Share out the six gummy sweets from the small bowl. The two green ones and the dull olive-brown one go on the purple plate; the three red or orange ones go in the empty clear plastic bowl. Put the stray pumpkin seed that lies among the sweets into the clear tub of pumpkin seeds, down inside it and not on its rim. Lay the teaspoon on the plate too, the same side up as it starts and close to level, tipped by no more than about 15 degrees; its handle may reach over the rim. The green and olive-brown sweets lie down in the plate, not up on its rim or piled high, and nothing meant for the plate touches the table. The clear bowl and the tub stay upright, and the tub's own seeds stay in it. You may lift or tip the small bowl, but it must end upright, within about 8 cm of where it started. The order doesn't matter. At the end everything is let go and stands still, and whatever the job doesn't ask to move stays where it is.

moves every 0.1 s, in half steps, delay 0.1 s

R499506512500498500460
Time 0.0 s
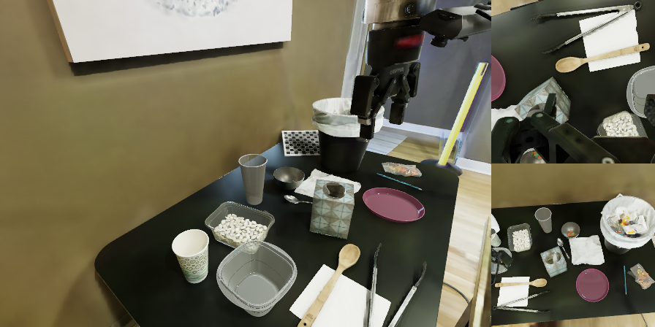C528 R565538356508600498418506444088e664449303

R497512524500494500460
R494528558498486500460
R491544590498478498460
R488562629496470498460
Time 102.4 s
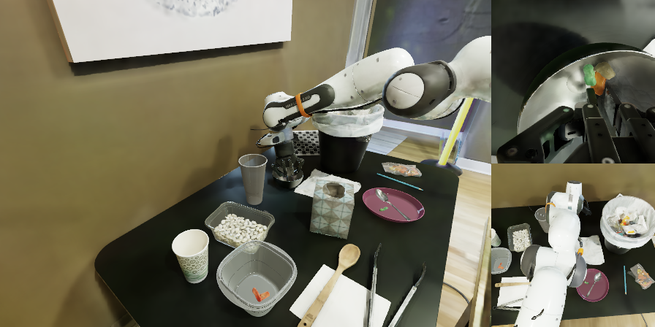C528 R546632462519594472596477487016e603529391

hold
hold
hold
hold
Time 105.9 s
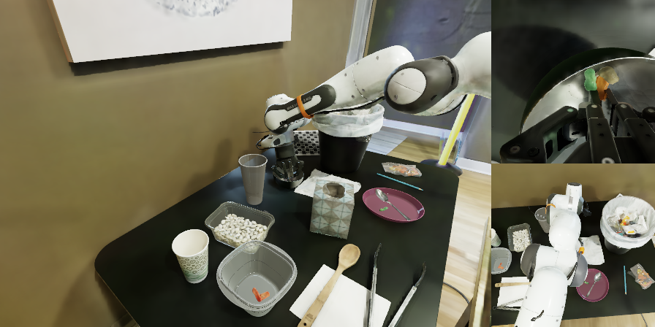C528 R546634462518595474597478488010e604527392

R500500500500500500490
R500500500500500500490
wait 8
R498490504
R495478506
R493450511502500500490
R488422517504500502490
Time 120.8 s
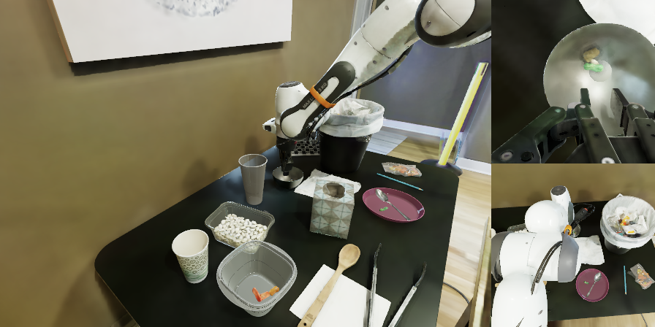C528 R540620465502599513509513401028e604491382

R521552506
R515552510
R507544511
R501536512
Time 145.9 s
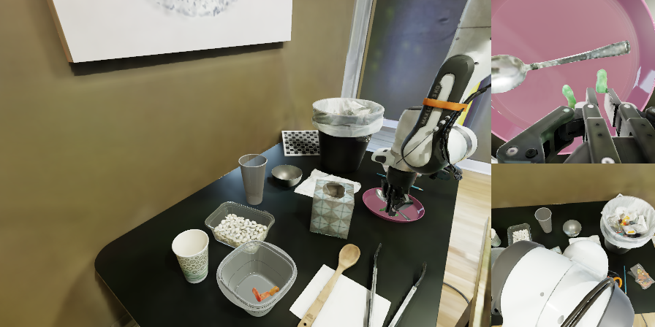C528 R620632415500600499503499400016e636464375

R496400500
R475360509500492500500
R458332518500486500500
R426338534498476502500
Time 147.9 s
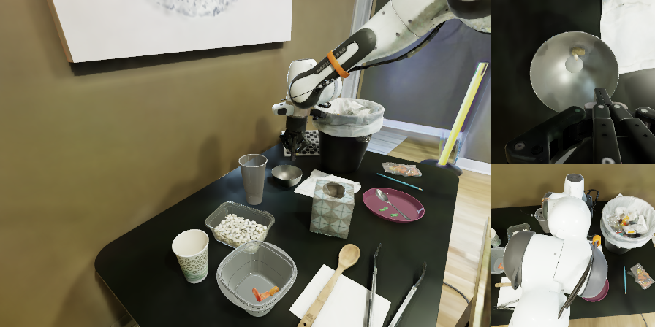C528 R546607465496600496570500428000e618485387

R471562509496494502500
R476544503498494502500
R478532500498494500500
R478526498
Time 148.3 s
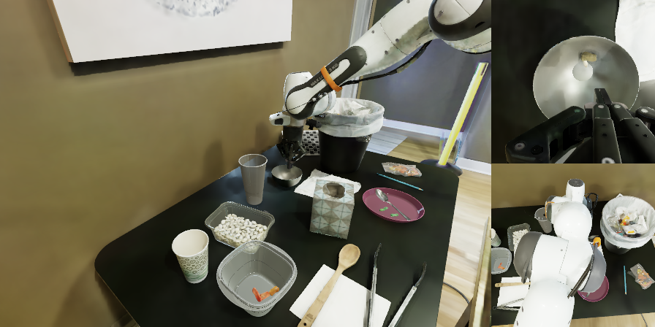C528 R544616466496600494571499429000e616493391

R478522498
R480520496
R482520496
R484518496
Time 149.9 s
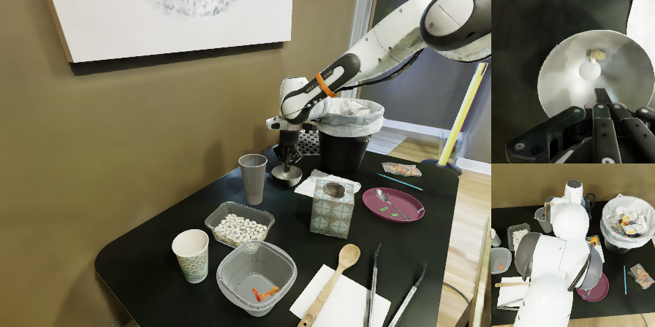C528 R541619467497600494573498431000e614497391

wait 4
R506510501
R510520503
R513538507
R517554512
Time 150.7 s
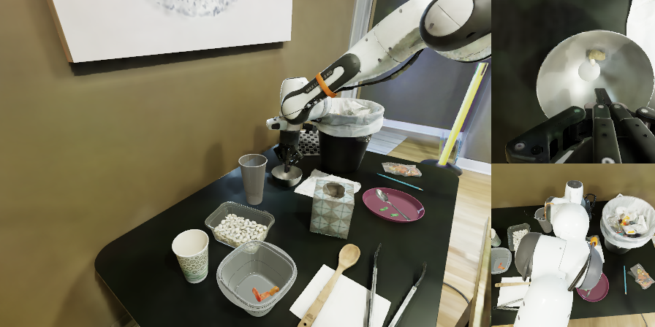C528 R542620466497600494573498431000e614498392

R513556513
R504554517
R494544517504500504500
R490536517506500505500
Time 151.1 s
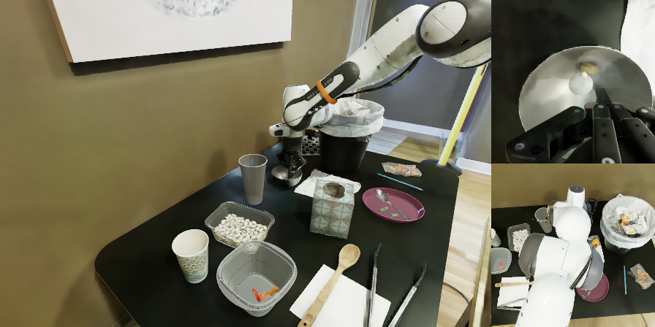C528 R545627466498600491573495431000e614501393

R488528517506500505500
R488524517506500505500
R488520517506500505500
R490518515506500505500
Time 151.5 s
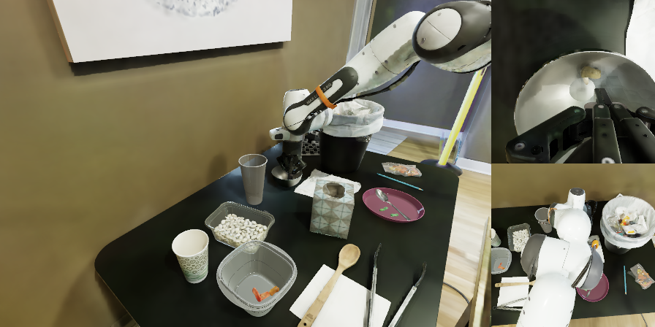C528 R545630466498600491573496431000e614503394

R490516515506500505500
R490514515506500503500
R490512515506500503500
R490510515506500503500
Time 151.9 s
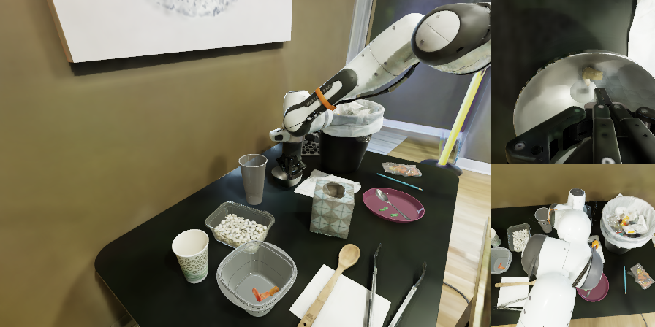C528 R545631466497600491573496431000e614504394

R490510515506500503500
R490510515506500503500
R493510511
R495508508
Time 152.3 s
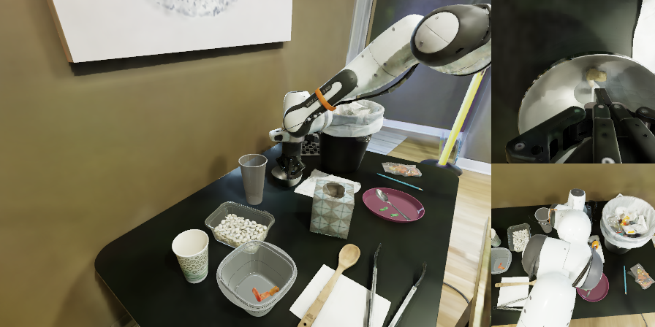C528 R544632467496600493572498431000e613505394

R497504506
hold
hold
hold
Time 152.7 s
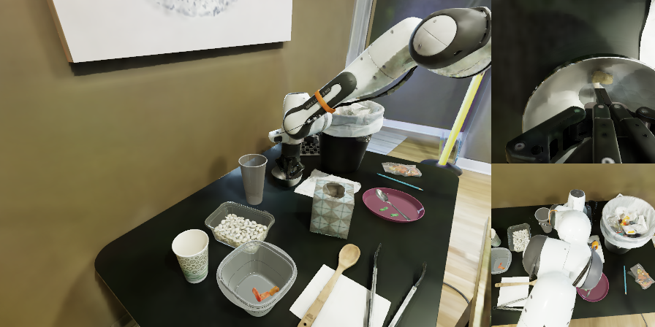C528 R543632468496600494573499431000e613506394

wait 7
R502504498
R502506496
R502510496
R500512496
R500512498
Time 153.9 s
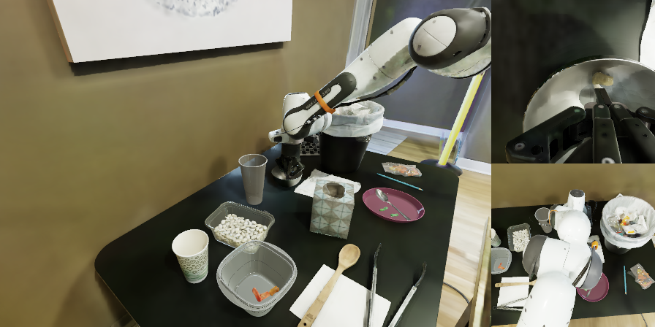C528 R544633468496600494573499431000e613506394

R500510498
R498508500
R498506502
R498506502
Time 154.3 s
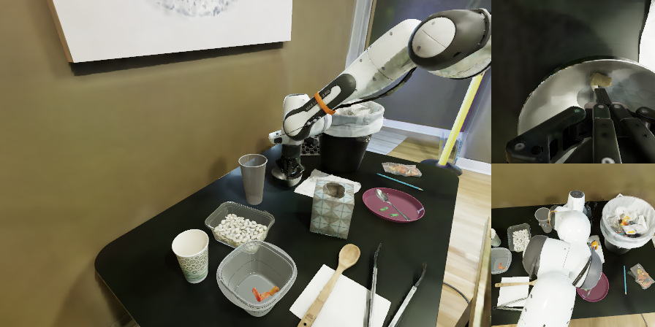C528 R544634467496600494573498431000e613506394

R498506502
R498504504
R498504504
R498502504
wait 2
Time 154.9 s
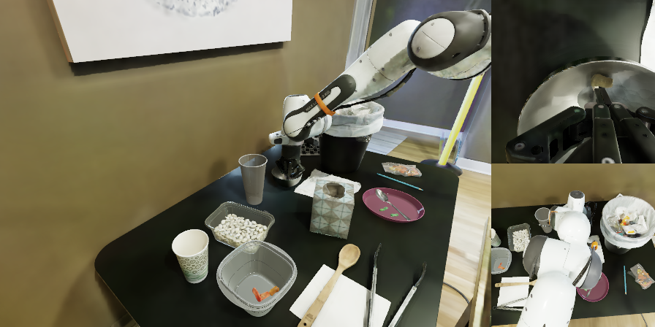C528 R544634468496600494573499431000e613507394

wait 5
R498500496
R496500496
R493502493
R493502491
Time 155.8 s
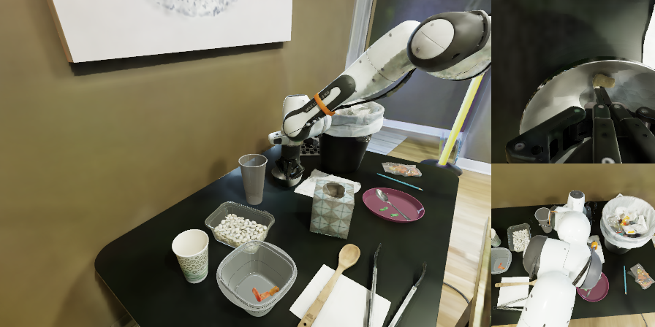C528 R543634468496600494573499431000e613507394

R491500491
R491500491
R491498491
R493498491
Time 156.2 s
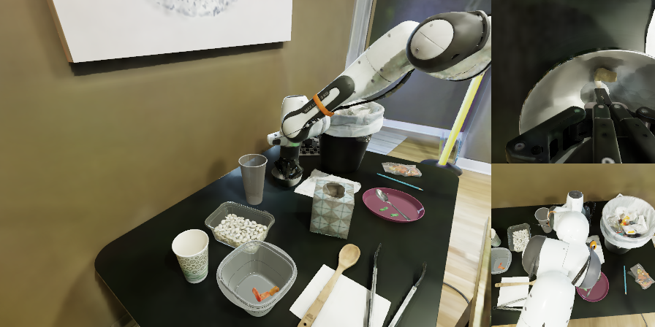C528 R542635467496600494573499431000e612507394

R493498491
R493500491
R493498491
R493500489
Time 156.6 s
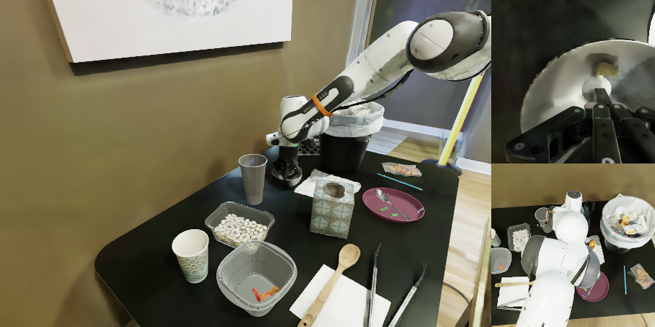C528 R541635466496600494573499431000e611507394

R495500491
R497500492
R499500492
R501500492
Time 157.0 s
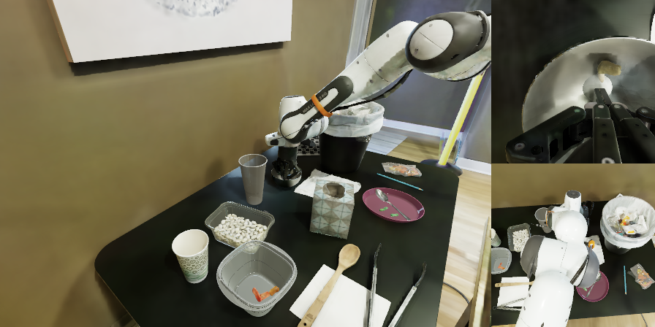C528 R540635466496600494573499431000e611507393

R501490494
R501480494
R499460492502492498500
R497442488504484496500
R497438486505478494514
R500442480505476494514
R509454475501476494511
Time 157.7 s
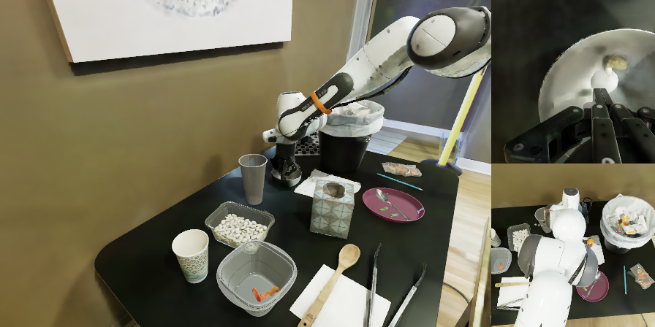C528 R537629467497600499577501436012e610505392

R515466471499480492500
R519472474499484494500
R521476474497486494500
R521478476497488494500
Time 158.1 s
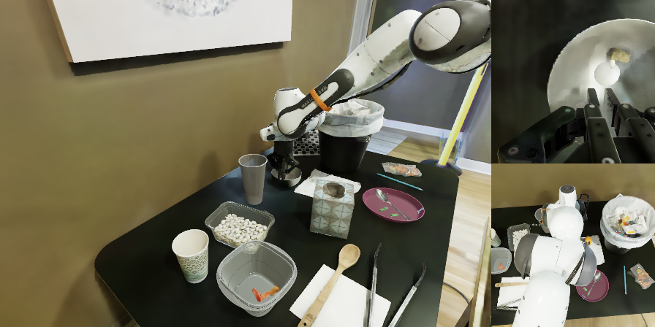C528 R536627466498600500580502441014e610503391

R520478478496490496500
R518480478496492496500
R518480478496492496500
R518480480496494496500
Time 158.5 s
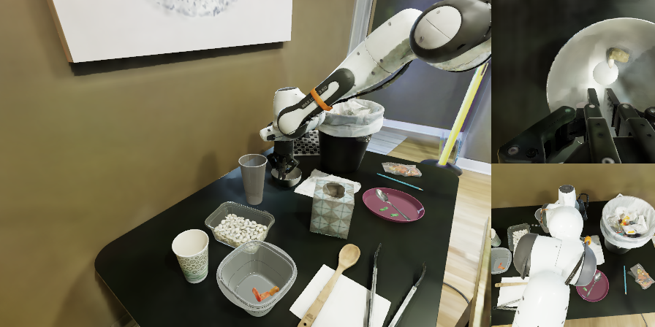C528 R537627466499600501582501443014e610502391

R518482482496494496500
R516486486
R511494491
R506500497
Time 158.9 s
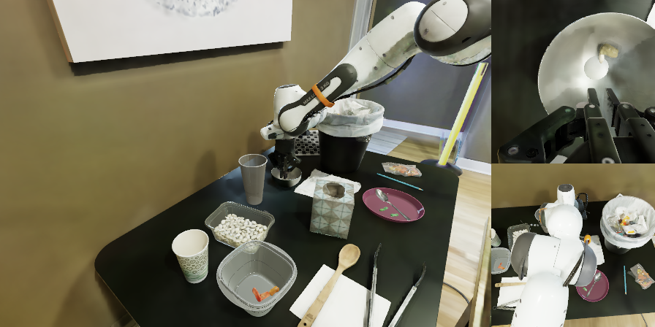C528 R538624464501600500584499445014e610499390

R502504500
R498504502
R496504504
R494502503
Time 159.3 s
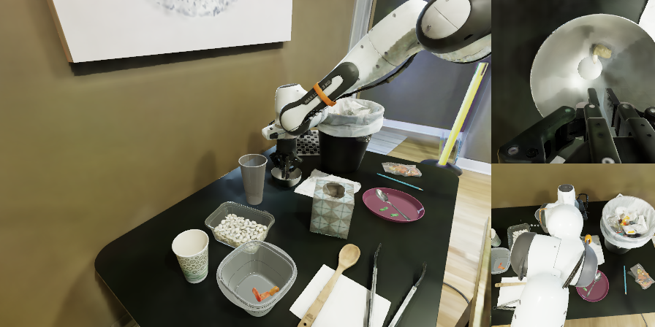C528 R540624463502600499584498445014e611498390

R494502503
R494502503
R494502503
R494502503
R494502503
R494502503500510502500
R496502504500518500500
R497502508504540496500
R501502510507560493500
R503502512511584489500
R505502513513600487500
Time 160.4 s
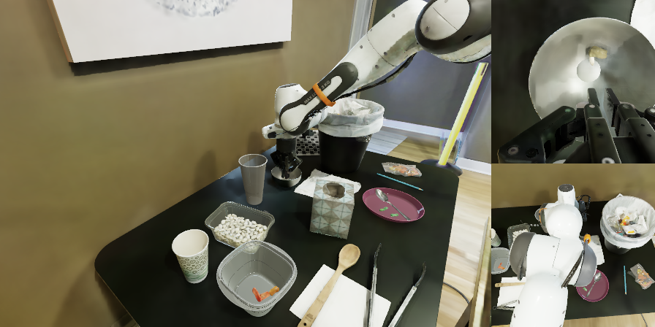C528 R540624464503600500572498431014e610498389

R505500513517612488500
R506496515522616486500
R510496517523618488500
R510494517525620489500
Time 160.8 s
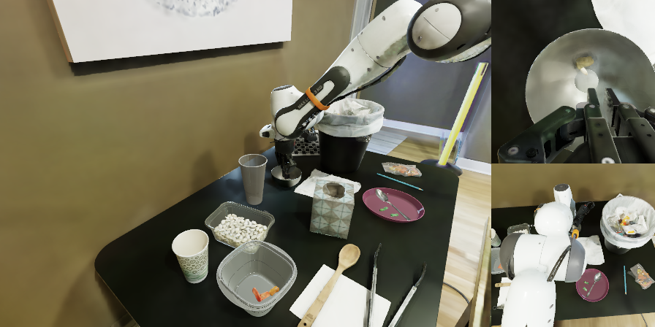C528 R541624465510599505520503402014e603498385

R510496519529618491500
R510498519531618493500
R510500519531608495500
R508502519531600495500
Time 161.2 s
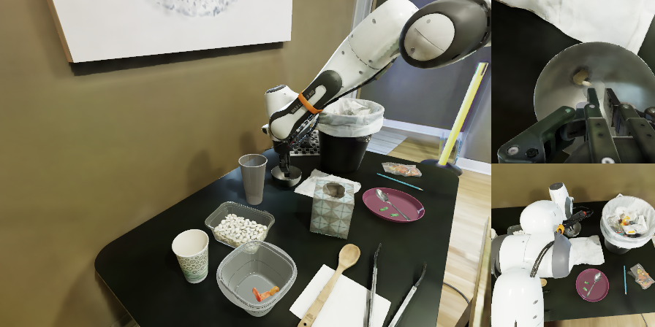C528 R542623466517598509470514406014e597499381

R508502519528584497500
R506502519524572497500
R508510517520558498500
R510516517516546498500
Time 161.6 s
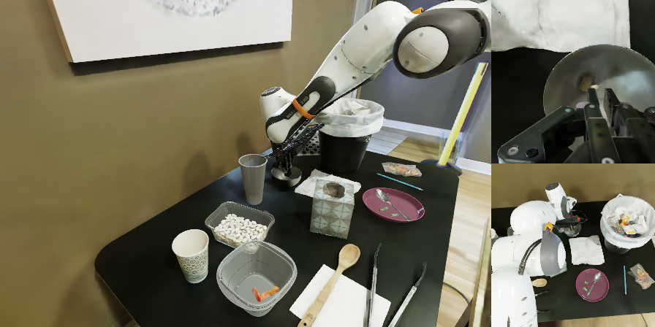C528 R543623467523596513436525428014e593501378

R510524517512532497500
R510530517508520497500
R508528517506512499500
R506526517504508498500
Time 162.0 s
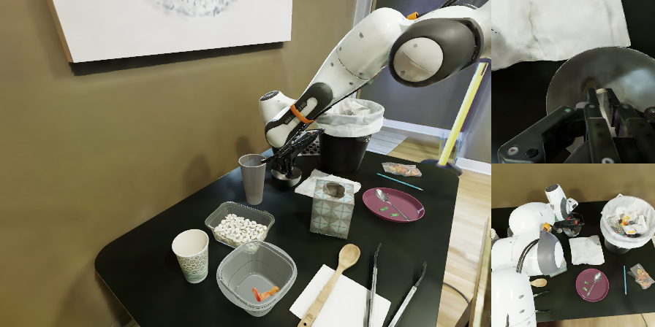C528 R545626468525596514427528438014e592503377

R504520517504508498500
R502516516506506501500
R502512516506506501500
R502512516506506501500
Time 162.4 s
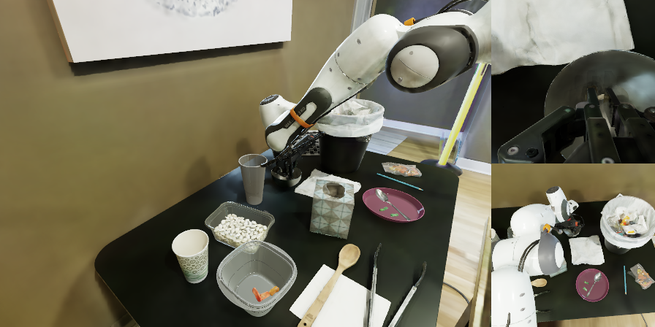C528 R546629468526596514426529439014e591505378

R500510516506506501500
R498508518506504501500
R498508518506504501500
R498506518506504501500
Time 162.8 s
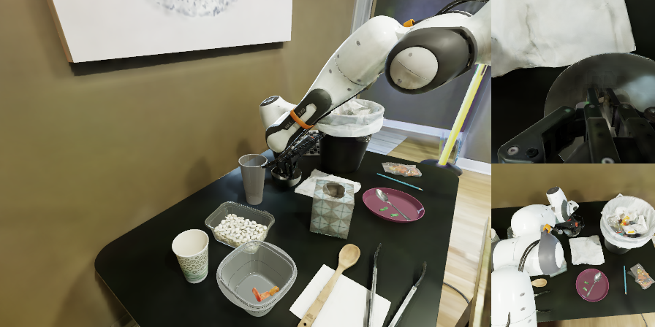C528 R546630468527595514426529439014e591506378

R498504516506504501500
R498504516504504500500
R499504514
R497504510
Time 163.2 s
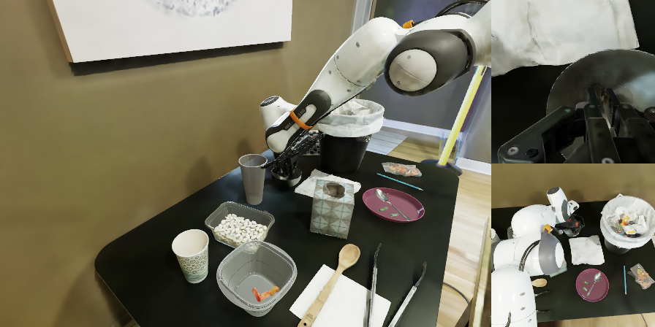C528 R546630469527595515425530440014e591507378

R498504504
hold
hold
hold
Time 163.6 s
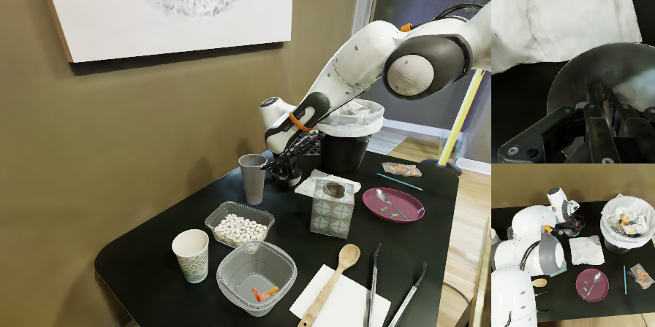C528 R546631470527595515425530441014e591508378

hold
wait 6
R502500498500500502506
R502502498500500502506
R502504498500500500505
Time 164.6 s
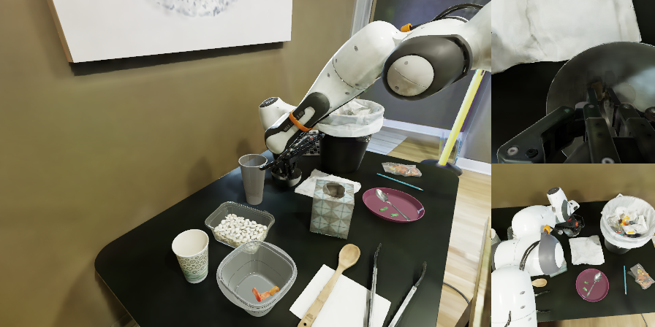C528 R546631470527595515425530441018e591508378

R504506498
R504508498
R506510499
R504512498498500504500
R500512498495500508500
R498512496493500511500
